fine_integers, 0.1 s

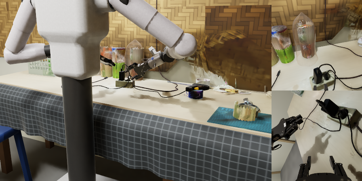R 365 -70 111, 0 86 -50, 47 -44 -76, 47. L 408 74 148, 85 -22 -47, -25 -97 0, 18. Camera -920 -738 408, 87 43 -26, 44 -90 0
36493,-6985,11130,-20463,-5184,-2918,4690,40836,7446,14751,25648,-3268,15401,1836

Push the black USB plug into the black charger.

done
